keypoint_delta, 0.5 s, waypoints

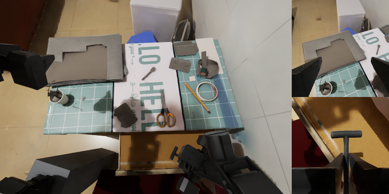R 137 518 -69, -34 94 7, 55 14 82, 8. L -261 247 188, 20 66 73, 96 2 -28, 86. Camera 519, 0 95 32, 100 0 0

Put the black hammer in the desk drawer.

R499532501512505503492498496 L500500500500500500500500500
